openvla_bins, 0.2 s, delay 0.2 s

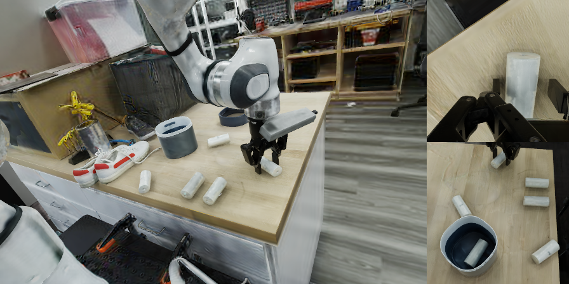R 154 69 681, 19 86 48, -87 37 -32, 58. Camera 433, -22 -85 -48

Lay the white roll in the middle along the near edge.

128 128 128 128 128 128 39
